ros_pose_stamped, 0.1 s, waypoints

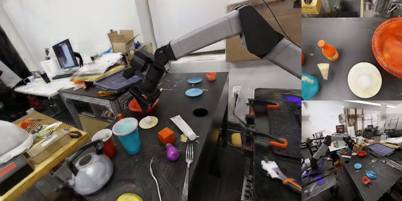R 582 128 115, 62 7 -78, 4 -100 -6, 53. Camera 229 544 439, 55 -69 -47, -83 -51 -22
pose: {position: {x: 0.5819, y: 0.1279, z: 0.1151}, orientation: {x: -0.944, y: -0.008, z: -0.329, w: 0.036}}
gripper: {position: 0.0530}

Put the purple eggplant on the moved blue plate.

pose: {position: {x: 0.4959, y: 0.1748, z: 0.1150}, orientation: {x: -0.958, y: 0.140, z: -0.251, w: 0.008}}
gripper: {position: 0.0591}
